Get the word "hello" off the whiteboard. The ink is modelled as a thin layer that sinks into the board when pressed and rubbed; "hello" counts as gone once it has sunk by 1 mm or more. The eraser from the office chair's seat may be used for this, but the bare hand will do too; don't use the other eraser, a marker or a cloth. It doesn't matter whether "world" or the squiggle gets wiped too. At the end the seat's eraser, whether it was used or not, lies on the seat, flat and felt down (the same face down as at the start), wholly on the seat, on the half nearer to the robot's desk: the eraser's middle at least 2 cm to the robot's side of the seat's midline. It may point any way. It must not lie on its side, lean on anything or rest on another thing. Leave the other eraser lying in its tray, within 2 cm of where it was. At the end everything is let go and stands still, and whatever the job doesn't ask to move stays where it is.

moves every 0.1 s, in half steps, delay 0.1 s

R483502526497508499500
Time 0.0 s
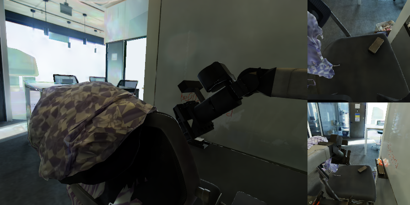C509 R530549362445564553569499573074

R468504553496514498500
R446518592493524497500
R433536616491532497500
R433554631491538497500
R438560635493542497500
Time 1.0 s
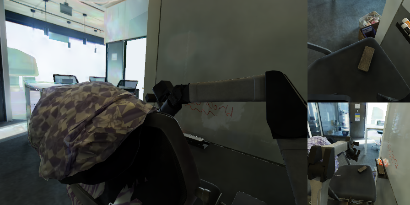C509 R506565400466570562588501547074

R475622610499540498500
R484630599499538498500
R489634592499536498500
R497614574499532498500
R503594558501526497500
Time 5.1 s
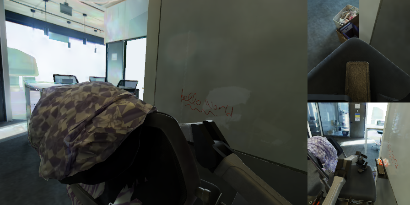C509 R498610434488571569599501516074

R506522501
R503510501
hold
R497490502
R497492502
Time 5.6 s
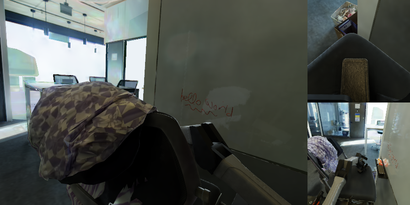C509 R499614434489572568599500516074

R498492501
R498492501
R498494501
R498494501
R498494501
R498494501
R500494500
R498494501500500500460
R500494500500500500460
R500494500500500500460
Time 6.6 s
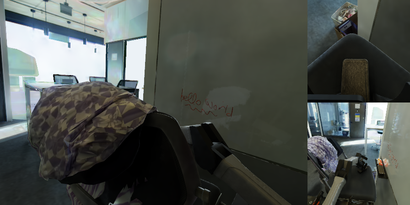C509 R499614434489572568599500516060

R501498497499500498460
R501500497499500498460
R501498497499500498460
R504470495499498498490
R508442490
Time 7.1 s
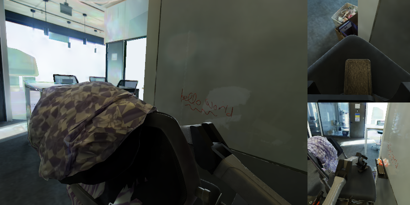C509 R499613434489572569599500516048

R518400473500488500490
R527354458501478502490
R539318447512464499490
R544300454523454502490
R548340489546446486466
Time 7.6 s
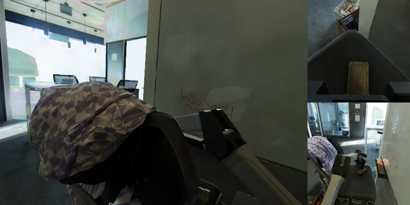C509 R505599425486576564597496526023

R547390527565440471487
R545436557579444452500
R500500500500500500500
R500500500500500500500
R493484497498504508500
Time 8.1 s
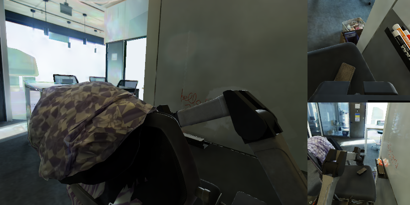C509 R514586424476563574585476547000

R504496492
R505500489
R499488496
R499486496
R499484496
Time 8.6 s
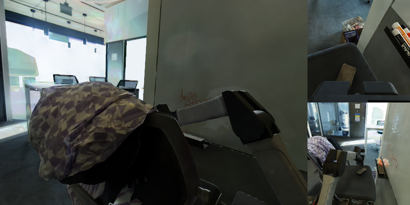C509 R513586424477564574587479545000

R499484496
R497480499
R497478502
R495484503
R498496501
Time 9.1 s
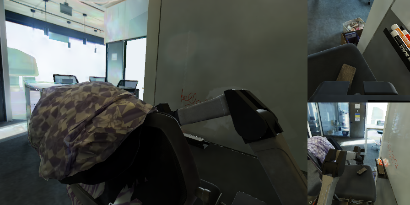C509 R513584424476562574586479546000

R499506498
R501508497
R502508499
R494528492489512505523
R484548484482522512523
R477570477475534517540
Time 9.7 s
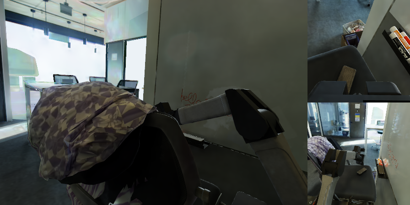C509 R513583424475562575588481544015

R471592471469542518528
R473604467468544517540
R482604466468546514522
R496578476476536507511
R502548489485526503500
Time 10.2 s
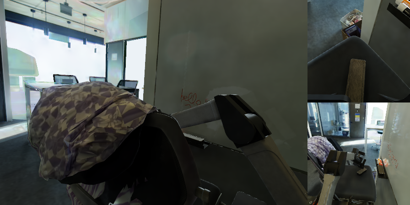C509 R507594419482569570596498528075

R506528498491516501500
R504520502494510499500
R504522502495508496500
R504522499495506496500
R507524500495506496500
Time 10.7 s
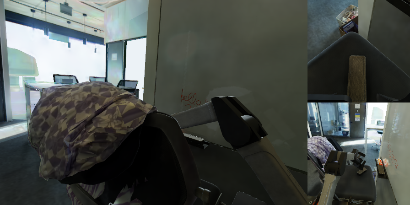C509 R507596419485571568598501521075

R508524497495504496500
R505518497
R502506499
R498494501
R498492504
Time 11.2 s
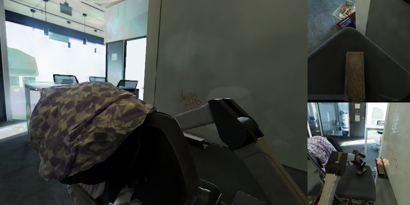C509 R508600418488574567598499518075

R498492504
R498492504
R497492502
R497492502
R497492502
R497492502
R497494502
R492504520503498501500
R486514540506496501500
R481528551506496501500
R487552549
R499568532498496497500
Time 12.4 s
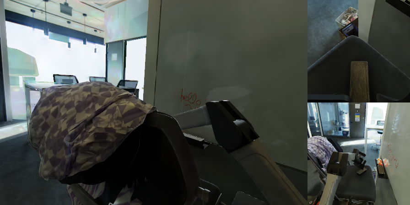C509 R504598424485570570598501519074

R507568517495496496500
R507560507495496496500
R503556505
R502560503
R504566502
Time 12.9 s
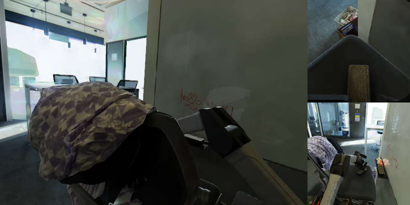C509 R503605427486570570598500519074

R504556499496498498500
R508548497494498499500
R509538496493498497500
R510538493493498497500
R512538492493498497500
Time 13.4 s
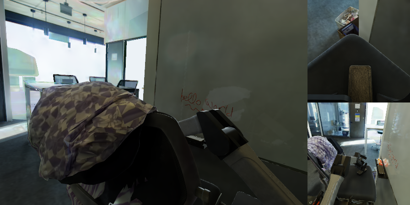C509 R502608428485569571598501520074

R512538492493498497500
R512536492492498496500
R510530493495498496500
R506516494
R501502497
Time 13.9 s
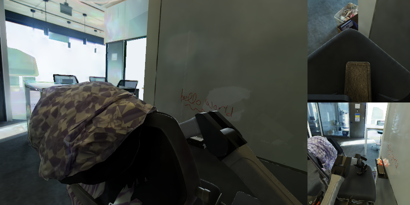C509 R504613427486571569598500520074

R497492502
R495488503
R495490503
R495490503
R497490502
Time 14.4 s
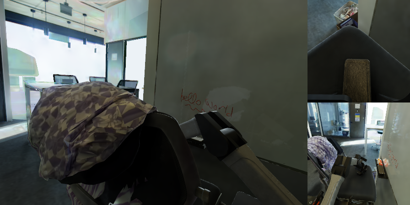C509 R504614427486572568598500521074

R497490502
R497492502
R497492502
R497492502
R497492502501500502460
R497492502501500502460
R498492501500500500460
R498492501500500500460
R498492501500500500460
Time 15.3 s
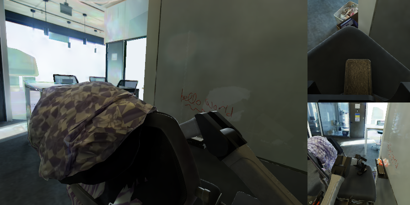C509 R504614427485572568598500521048

R500496500500500500460
R506472494
R509444489499498498490
R520400472499490498490
R527356461500482500490
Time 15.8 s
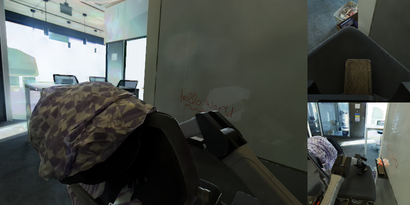C509 R505612427486572567598499521048

R538330456511468498490
R548334456519458492490
R558384486537450473490
R556432523556448458490
R554468553570452443490
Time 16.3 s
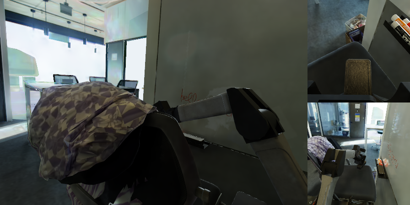C509 R511583420475566570592495538048

R554476567579458435490
R562450567588470430490
R567408564598476430490
R577372547604488428490
R588348531605496427490
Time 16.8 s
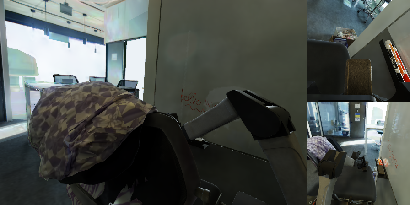C509 R522584427474543586562439549048

R602338504602508425490
R612338481597518426490
R603356467580522437490
R588374463567524448490
R560402472547520469490
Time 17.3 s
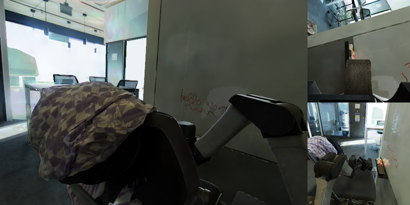C509 R538567426483505598523403509048

R540428481531514484490
R527452487518510495490
R522470490511506498490
R519482489507506500490
R518486491506504501490
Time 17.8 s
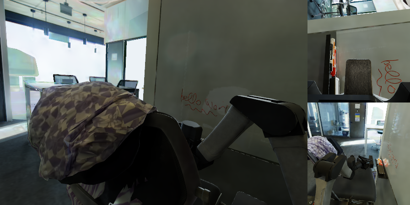C509 R542557425488491599513401493048

R516490494
R511492498
R506496498
hold
R499504498
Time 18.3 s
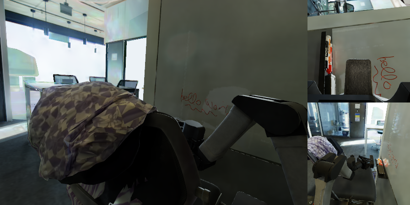C509 R544555424490488599514402490048

R497504499
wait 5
R494482523
R488460547499500498490
R486420579498502497490
R487392603
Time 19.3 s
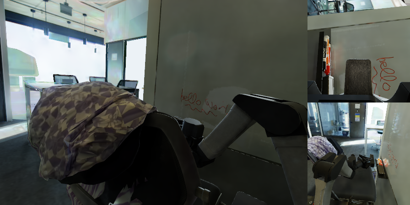C509 R544552427491488599514402489048

R493386605491500494490
R499398599485498488490
R506420588478496486490
R511432582474496483490
R517474575474494483490
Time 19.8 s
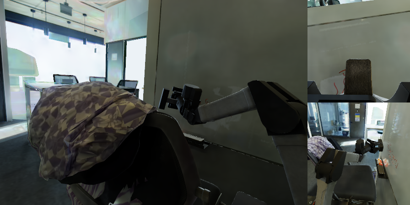C509 R546517444495480598517403481048

R521514575474494486490
R521560575474494486490
R517584580472494487490
R515600555476494489490
R512598528484492494490
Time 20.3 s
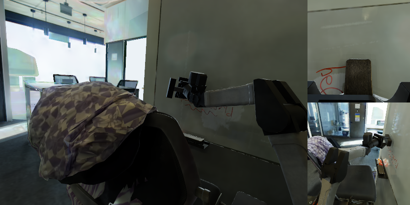C509 R555510454495486599512402486048

R512592504489492498490
R522588493492496498490
R527558482
R530528473508500504490
R506506443512500507490
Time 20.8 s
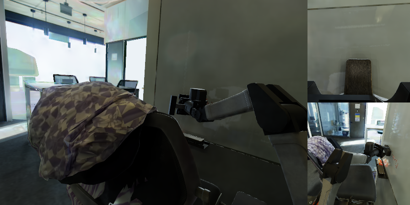C509 R557532454492498600507400498048

R478500416513500508490
R457510396513498508490
R439522387514498510490
R449548387514500510490
R467570390514504510490
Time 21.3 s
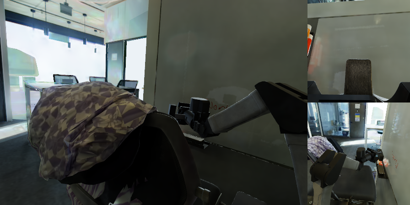C509 R552540436489496599508400497048

R488562407511506509490
R499540423514506510490
R507498457515508512490
R507478481515506512490
R504472495513504508490
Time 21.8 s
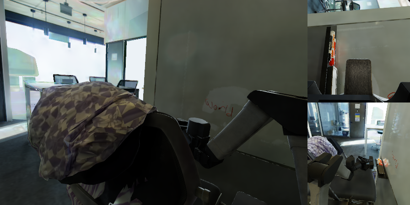C509 R548554420490494599510401495048

R503480498509502506490
R500488500505502504490
R499492498
R497494499
R497496499
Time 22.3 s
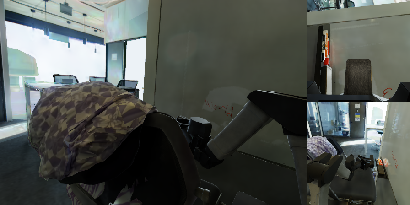C509 R549552419492490599513401491048

R496496501
R496496501
R497498502
hold
hold
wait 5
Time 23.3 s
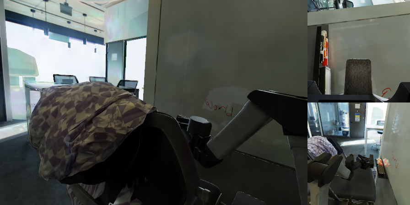C509 R549551419492489599514401490048

hold
R486526507488492511490
R473550513476486526490
R454592514455482544490
R437626511437478561490
R432650492422480571490
R433666475413486575490
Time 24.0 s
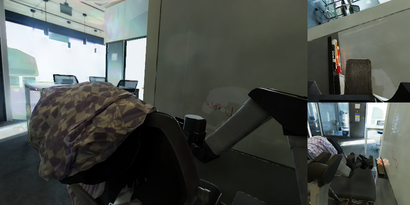C509 R543559422486502599535407507048

R442670452406496575490
R450666435403506574490
R458654415401516571490
R464644399398526568490
R474640385400536562490
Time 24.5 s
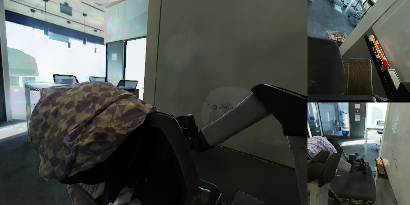C509 R533579417476536590568440542048

R481636378401542557490
R490638391417538541490
R498640410432532528490
R501624437452522515490
R504606452467514508490
